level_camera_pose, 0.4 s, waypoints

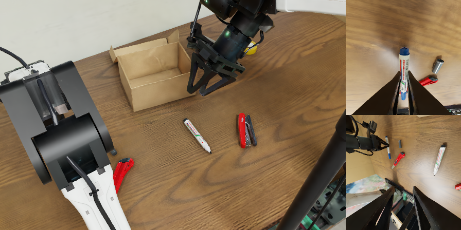R 53 489 485, -54 77 -34, 67 64 38, 38. L -235 653 420, 13 99 -1, 79 -10 60, 14. Camera 694, 0 76 65, 100 0 0
R513622371446577466567564538038 L441663355513599499579490560014

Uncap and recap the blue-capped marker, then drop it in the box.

L452652363522597511578476558000
